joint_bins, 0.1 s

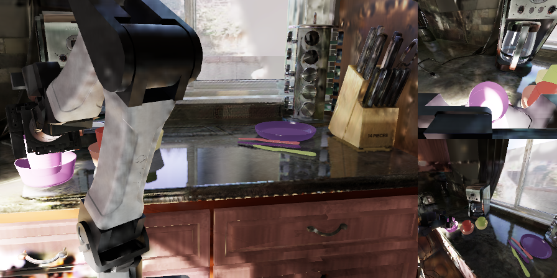R joints 35 63 28 17 8 3, 300 184 63, 85 42 -32, 44 -90 0, 68. Camera -456 -73 298, 96 -11 -27, -12 -99 0

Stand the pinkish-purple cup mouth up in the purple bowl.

128 128 128 128 128 128 255
